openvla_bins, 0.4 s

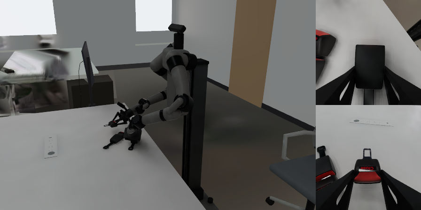R -287 117 1869, -79 53 -31, -51 -30 81, 49. L -143 216 1744, 11 54 83, 99 4 -16, 49. Base. Camera 821, 0 -94 -34

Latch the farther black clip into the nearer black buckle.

200 136 101 130 83 107 95 101 139 100 128 180 148 96 128 128 128
